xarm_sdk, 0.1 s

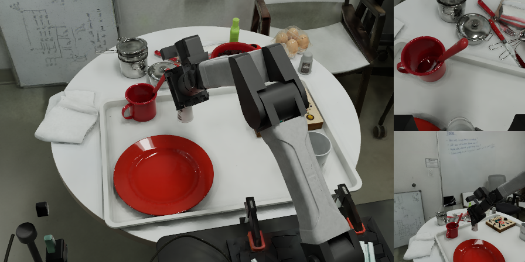R 578 149 126, 65 17 -74, 26 -97 0, 35. Camera -277 288 947, 67 -13 -73, -20 -98 0
arm.set_servo_cartesian([577.7, 149.2, 125.5, 179.9, -42.5, 15.0])
arm.set_gripper_position(399)

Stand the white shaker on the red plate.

arm.set_servo_cartesian([552.0, 175.7, 152.2, 180.1, -46.0, 18.8])
arm.set_gripper_position(278)
